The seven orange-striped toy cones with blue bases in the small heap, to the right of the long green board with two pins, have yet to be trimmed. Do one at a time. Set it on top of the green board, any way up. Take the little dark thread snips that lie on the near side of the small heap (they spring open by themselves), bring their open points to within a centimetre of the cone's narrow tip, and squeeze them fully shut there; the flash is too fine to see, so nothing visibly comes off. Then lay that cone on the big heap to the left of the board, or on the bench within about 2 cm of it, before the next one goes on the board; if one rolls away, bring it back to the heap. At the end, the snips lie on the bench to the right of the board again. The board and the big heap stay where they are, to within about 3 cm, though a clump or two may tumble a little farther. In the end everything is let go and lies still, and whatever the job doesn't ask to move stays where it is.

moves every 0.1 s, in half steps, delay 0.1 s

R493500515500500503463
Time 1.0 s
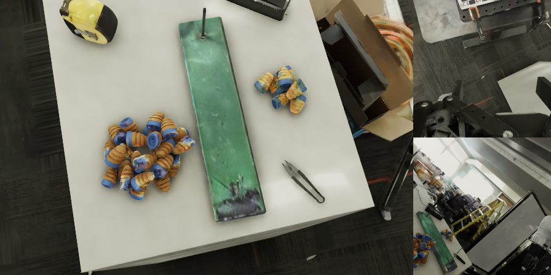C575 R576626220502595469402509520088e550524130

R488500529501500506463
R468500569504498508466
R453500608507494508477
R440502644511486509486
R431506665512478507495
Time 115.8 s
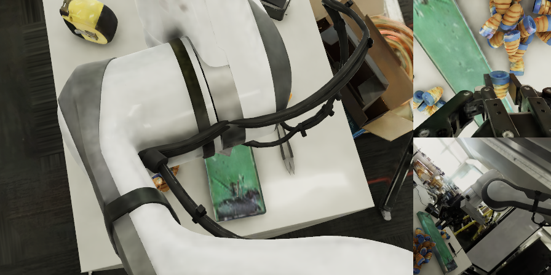C575 R488652306499600502401498516025e530553198

R362564549495426496490
R395602549495444496490
R442604541494466498490
R474590533494482498490
R492566519496492499490
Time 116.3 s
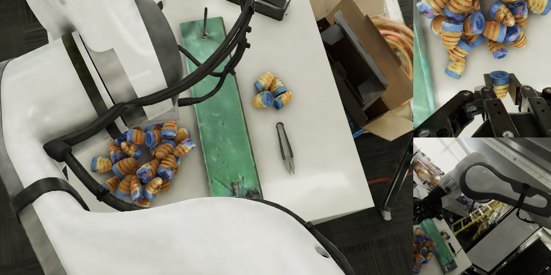C575 R469665311499600500402499481025e522566205

R498548509
R499536504
R499530504
R499526504
R500526503
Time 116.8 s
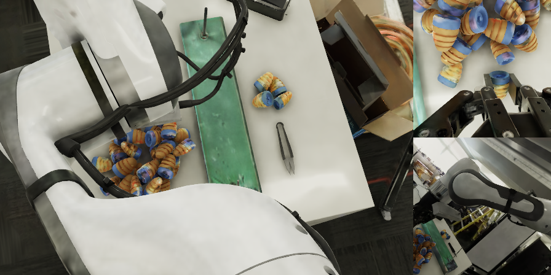C575 R469670311499600499402499481025e521570208

R500522503
R500522503
R500518503
R500516503
R500514503
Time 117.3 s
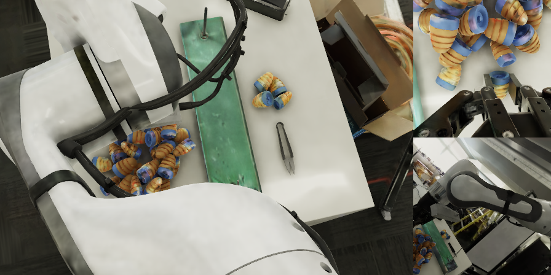C575 R469672311499600499402499481025e521571208

R500514503
R500512503
R502510504
R502504504
R502504504
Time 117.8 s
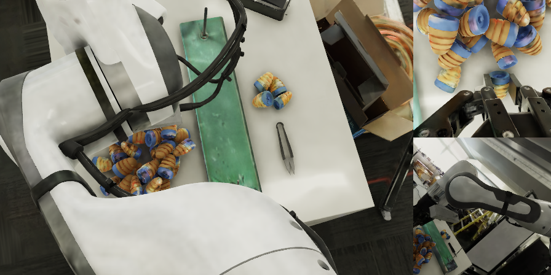C575 R469673311499600499402499480025e521572208

R502504504
R502504504
R500500503
R500494500
R500494500501500498514
R500492500501500498513
R499478512501500498513
R497464520500500500506
R521436519500494500500
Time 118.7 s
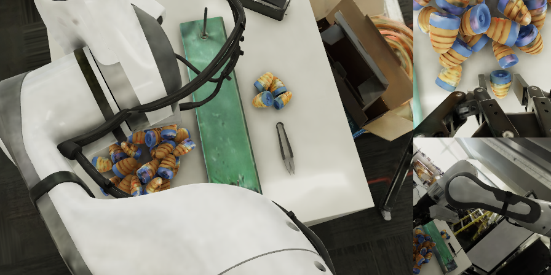C575 R469672312499600500402500480038e521571208

R549416508498490499500
R598420496496474499513
R638426484494460498513
R666444470494450498510
R676462458491446498500
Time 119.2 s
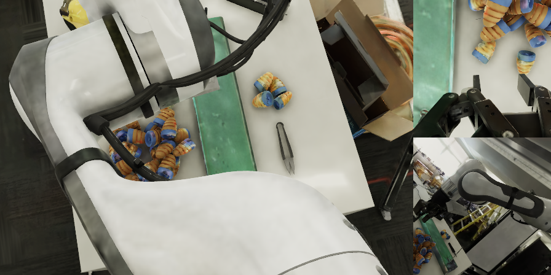C575 R485663318500600502407501463051e527567208

R671472451493444499500
R661480451496442502500
R655484452499442502500
R651484454499442502500
R629494456499454502500
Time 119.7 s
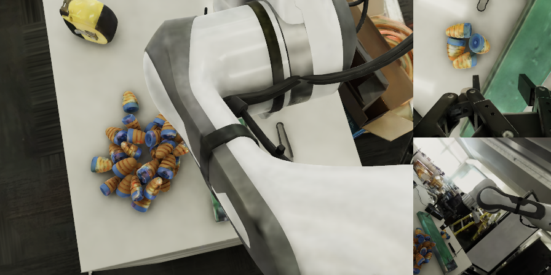C575 R519662316501600500425500433051e541558205

R608504460499468502500
R561514464499482502500
R524518470499490502500
R497508475502494501500
R485496480
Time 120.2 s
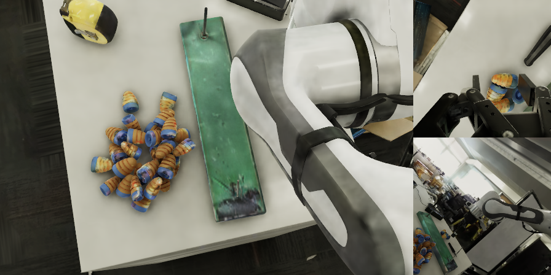C575 R534666313501600499434499425051e549556203

R487488484
R488484486
R491482485
R494482485
R499484489
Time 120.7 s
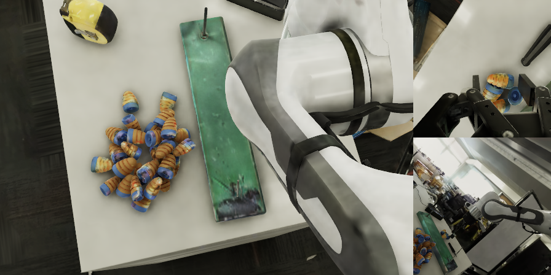C575 R532667313500600500436500423051e549555203

R502490491
R504496495
hold
R499506502
R498506503
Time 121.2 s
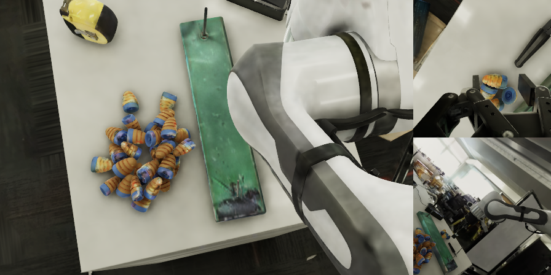C575 R533665311500600500436500423051e549553201

R498504506
R498502506
R498502506
R498502506
R498502506
R498502506
R499502504
R499502504
R499502504
R499502504
R499502504
R499502504
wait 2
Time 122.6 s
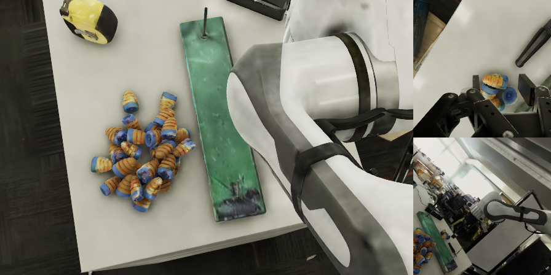C575 R533665311500600500435500424051e549553201

hold
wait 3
R499514502
R495528506
R497540508
R497550508
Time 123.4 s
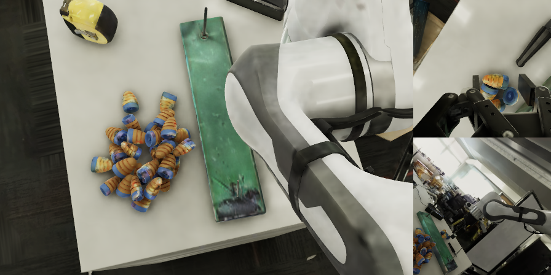C575 R532668311500600499436500424051e549554202

R501540506
R502526504
R505510504
R505502504
R505498504
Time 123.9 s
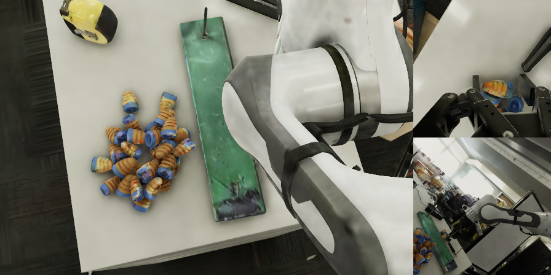C575 R531673312500600499436499424051e549557204

R505500504
R504500501500500500460
R504502501500500500460
R503502500500500500460
R503502500500500500467
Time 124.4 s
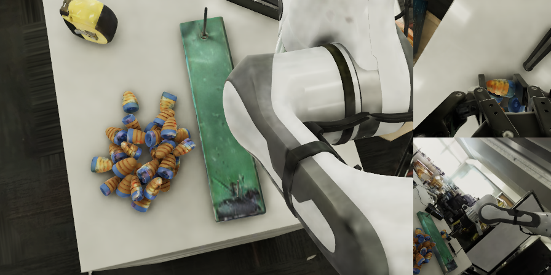C575 R532673312500600500435499424037e549557204

R501502498500500500469
R500502500500500500469
R498502499500500500469
hold
R498488499
R498474499
R497438498500490500490
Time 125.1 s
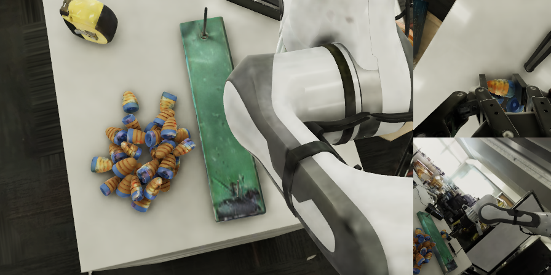C575 R532673312500600500435500424036e549556204

R494402495497480500490
R477366484497454500490
R458340472494430501490
R418360456494414501490
R391390444494406501490
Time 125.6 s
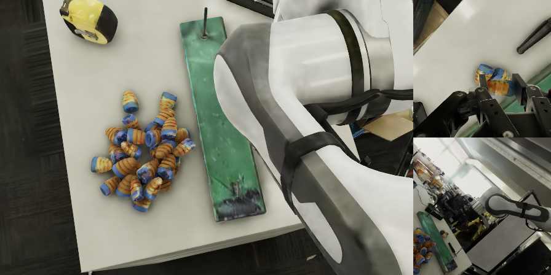C575 R526653314500600502458501409036e547552201

R383468441496404499490
R389532440494402498490
R427584450494424498490
R460606466496446499490
R488594483499468502490
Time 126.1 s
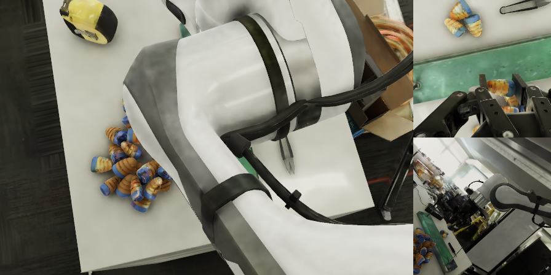C575 R507653307501600500505500400036e544550198

R502572491499482502490
R505544494500490503490
R505524497502492501490
R507512495502494501490
R507506495
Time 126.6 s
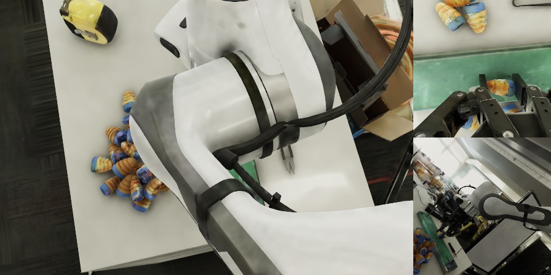C575 R505666306500600499513499401036e544554202

R508504493
R508502493
R508500493
R508500493
R508498493
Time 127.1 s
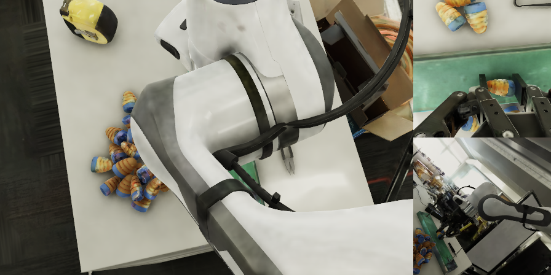C575 R505667306500600499513499401036e544555203

R506498492
R503496492
R501494493
R498492493
R498492493
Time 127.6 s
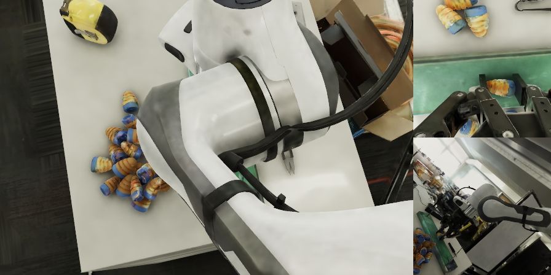C575 R506668306500600499515499401036e544554202

R498492496
R500496497
hold
hold
hold
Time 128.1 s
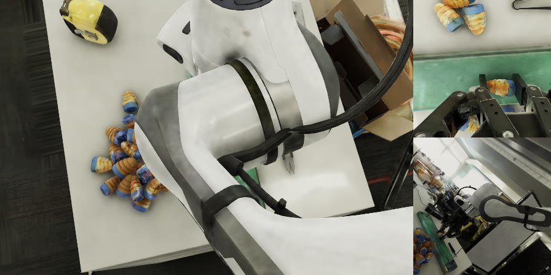C575 R506667305500600499516499401036e545553202

R502506501
R499508502
R499508502500500500514
R498506503500500500513
R499490504500500500513
R499474504500500500506
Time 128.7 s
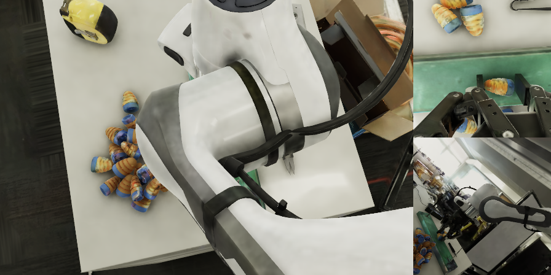C575 R506667304500600499516499401049e545553201

R510438497500526500500
R522408492500552500500
R549406470497592500490
R571416449494622501491
R592450432494640501494
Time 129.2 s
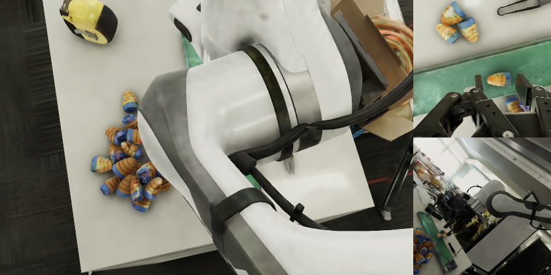C575 R511655305500600502482501402039e545547196

R599478423494648501500
R594516423494652501500
R585542432499654502500
R557574448500626500500
R533592465502600501500
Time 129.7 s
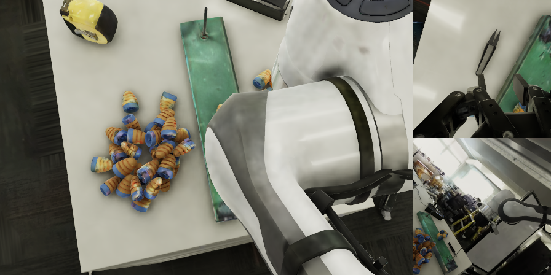C575 R529655294501600499415500447039e547540187

R506582479500562503500
R492568494500536503500
R486554504500518503500
R486548512500510503500
R486542514500508503500
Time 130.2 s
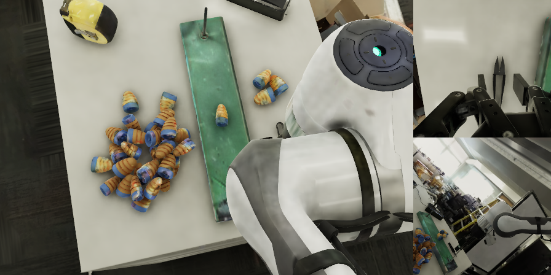C575 R533669289500600499403500477039e547541189

R489538514499506502500
R490530515500506500500
R490526515
R489520517
R490516515
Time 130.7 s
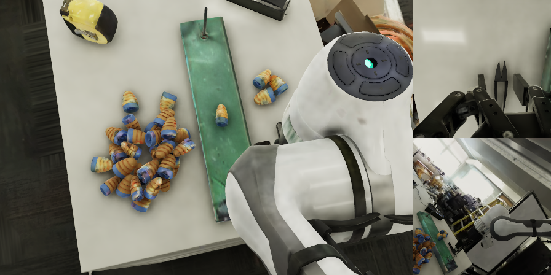C575 R533673289500600499403500477039e547542190

R490514515
R490512515
R492510514
R493510515
R492510514
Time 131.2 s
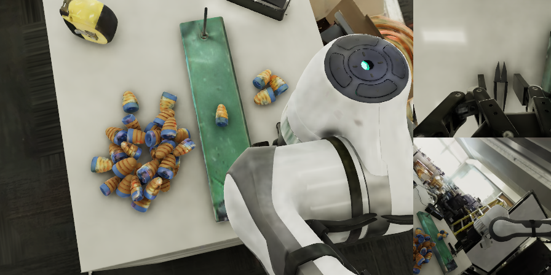C575 R533674289500600499402500478039e547543191

R493506515
R494504513
R497504508
R499504504
hold
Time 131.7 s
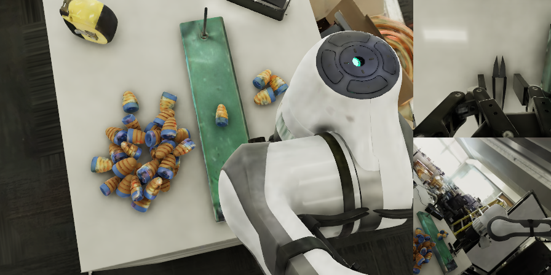C575 R532674291500600500402500479040e546544192

hold
R501504496
R501504496
R501504496
R500500497497500500465
R500498500497500500465
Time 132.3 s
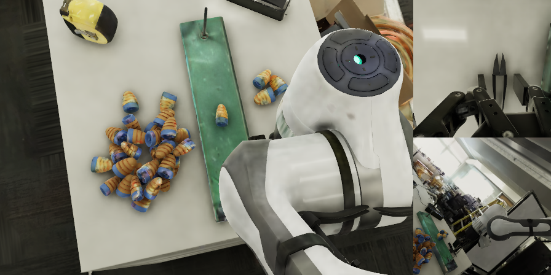C575 R532674291500600500402500480038e546544192

R500498500497498500469
R501498498497498500478
R501484496497498500488
R499470494497498500492
R483438512497498500492
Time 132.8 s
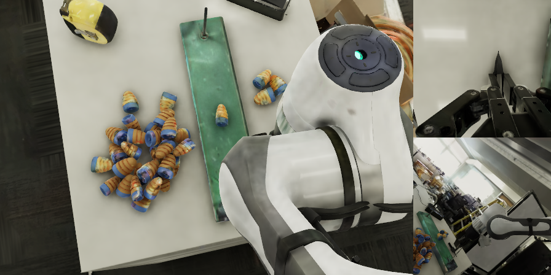C575 R532674292500600500402500480013e545544193

R467406532500498500492
R432400566
R407406589
R387434607
R379464621
